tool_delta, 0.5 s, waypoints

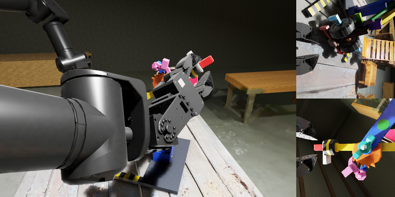R 126 142 490, 50 -18 85, -58 -80 17, 33. L -196 416 683, 37 46 -80, -91 1 -41, 23. Camera 467, 0 41 91, 100 0 0

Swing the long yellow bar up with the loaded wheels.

R499500507500499500501 L500500499500500500501
